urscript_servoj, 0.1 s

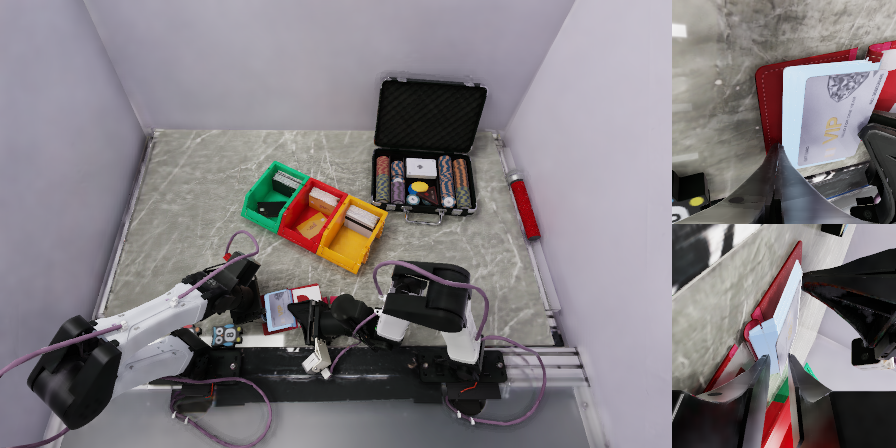R joints 71 115 24 64 -12 -101, 131 85 25, 9 90 -42, -7 43 90, 17. L joints -37 60 21 -31 6 -51, 120 165 18, 22 -29 -93, 20 -92 33, 0. Camera -178 11 960, 51 -3 -86, -1 -100 2
servoj([1.2448, 2.0039, 0.4203, 1.1147, -0.2122, -1.7603]) # right
rq_move(204) # right
servoj([-0.6442, 1.0516, 0.3666, -0.5413, 0.1041, -0.8847]) # left
rq_move(255) # left

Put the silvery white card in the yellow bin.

servoj([1.2448, 2.0039, 0.4203, 1.1147, -0.2101, -1.7593]) # right
rq_move(207) # right
